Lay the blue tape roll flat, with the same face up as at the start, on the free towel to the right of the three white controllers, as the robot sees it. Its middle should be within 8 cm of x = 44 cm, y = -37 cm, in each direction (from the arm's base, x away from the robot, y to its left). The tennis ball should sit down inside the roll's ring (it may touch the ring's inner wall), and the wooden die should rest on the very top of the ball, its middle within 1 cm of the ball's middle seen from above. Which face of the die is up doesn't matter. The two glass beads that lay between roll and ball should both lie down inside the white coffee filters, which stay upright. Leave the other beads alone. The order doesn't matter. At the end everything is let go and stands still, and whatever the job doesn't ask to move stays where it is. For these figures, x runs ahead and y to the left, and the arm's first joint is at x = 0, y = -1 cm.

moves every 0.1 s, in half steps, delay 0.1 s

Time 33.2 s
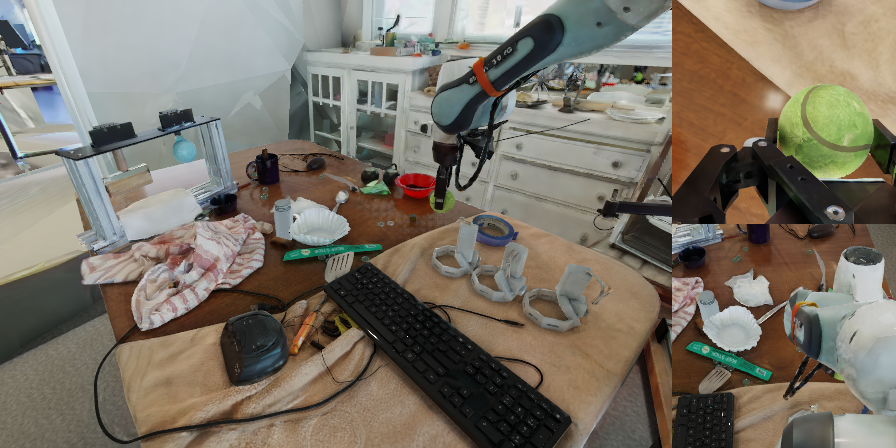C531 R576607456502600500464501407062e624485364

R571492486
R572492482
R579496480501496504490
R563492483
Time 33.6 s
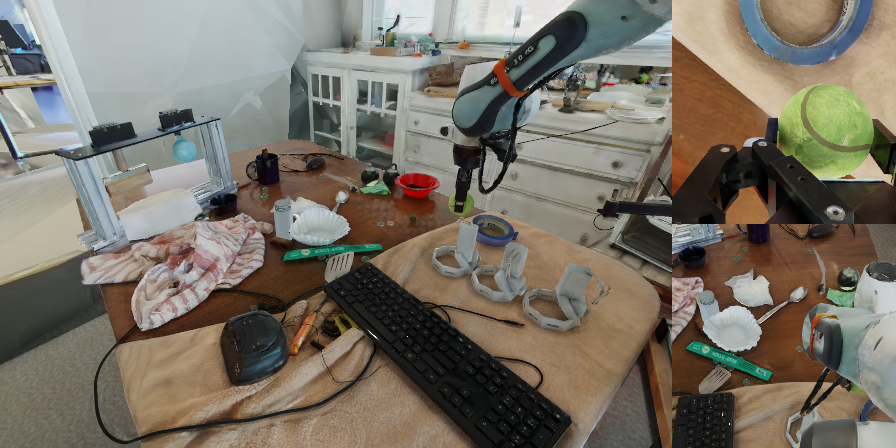C531 R588608454502600500464501407062e628481362

R561492485
R555492485501496504490
R550492488501496504490
R545492490500496506490
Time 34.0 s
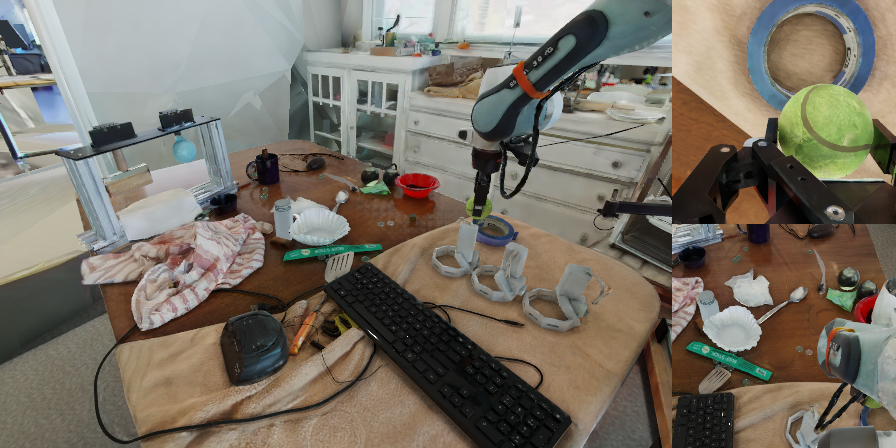C531 R598610451503600500464501407062e632479360

R537490494500498506490
R524488497
R517488499
R512488501500498506490
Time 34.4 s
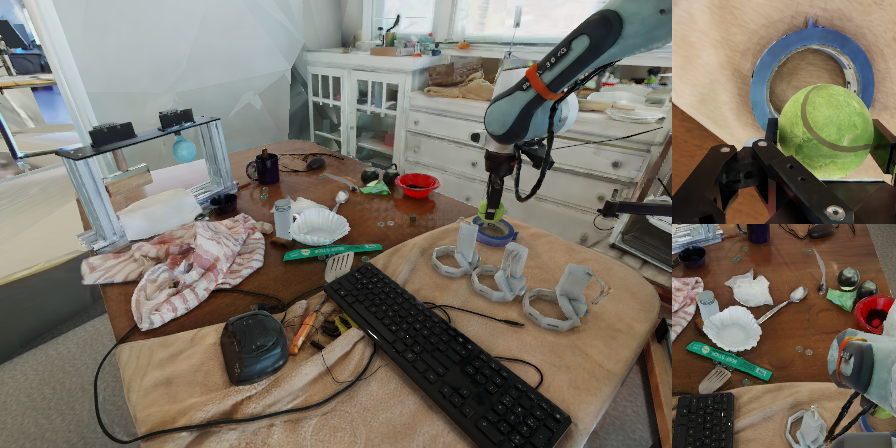C531 R604611449503600500464501407062e634477359

R512488501500498506490
R513488504500498506490
R513488504500498506490
R511486505500498506490
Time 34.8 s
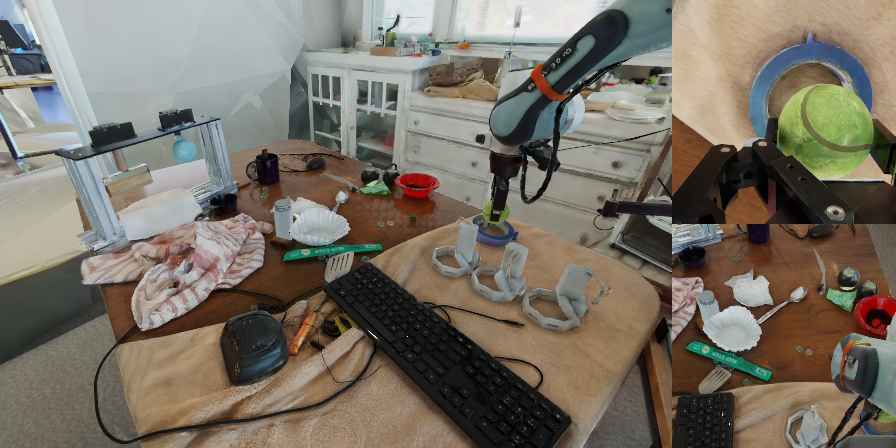C531 R606611448503600500464501407062e635476358

R506486508500498506490
R500484508500498506490
R495484509500498506490
R495484511500498506490
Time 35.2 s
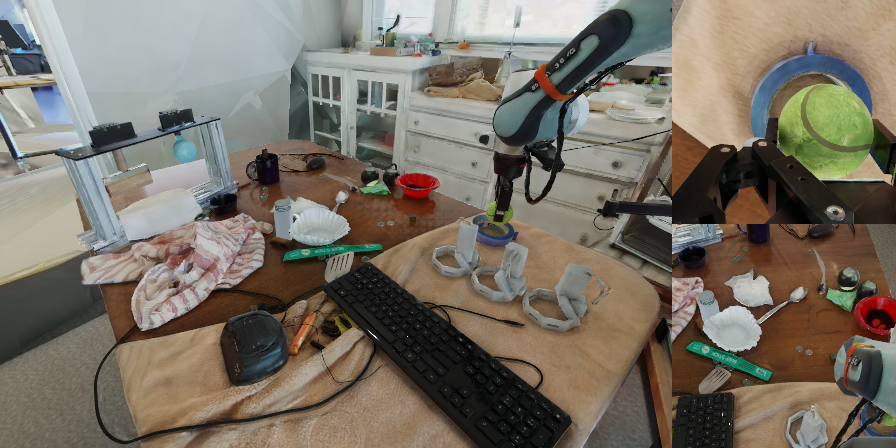C531 R608611448503600499465500406062e636476358

R495486511500498506490
R495486511500498506490
R495486509
R495490509
R496494505
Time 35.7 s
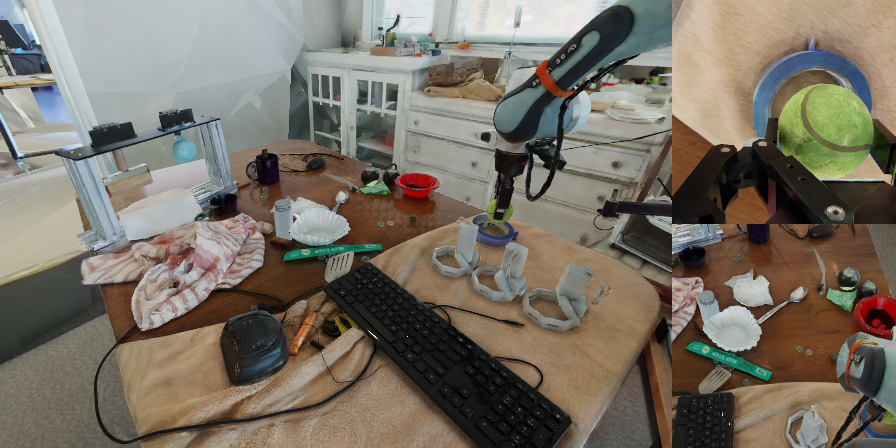C531 R607609449500600500465500406062e636476357

R497500503
hold
hold
hold
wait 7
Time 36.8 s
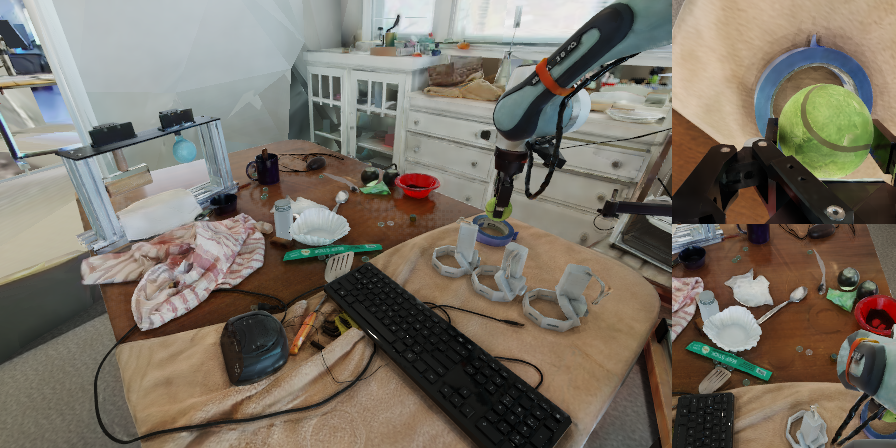C531 R607609449500600500466500406062e636476357

hold
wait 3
R498510501
R496522501
R496534501
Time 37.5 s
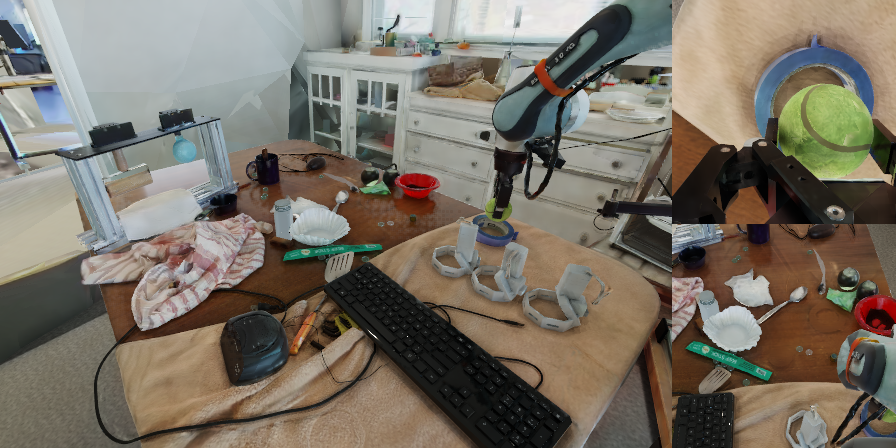C531 R607610449500600499466499406062e635476358

R495542503
R496542507
R495542509
R495530511506502502490
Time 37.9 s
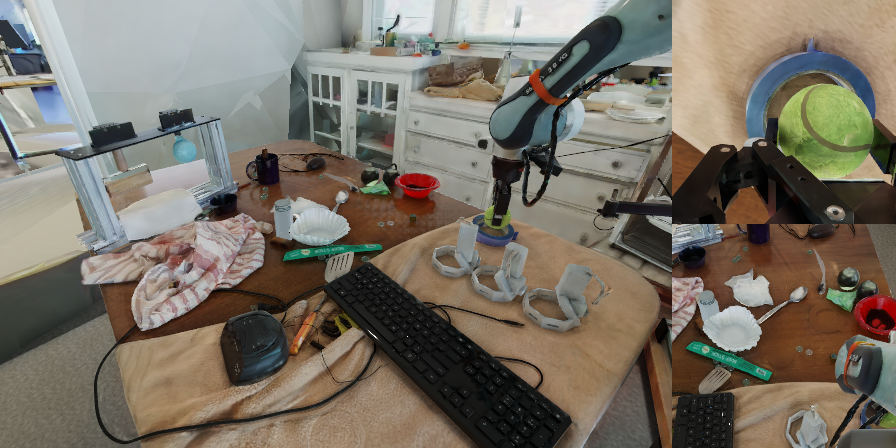C531 R607616448501600497466498406062e634478360

R495518511506500502490
R495506511508500502514
R495500511508500502514
R495498509506500502514
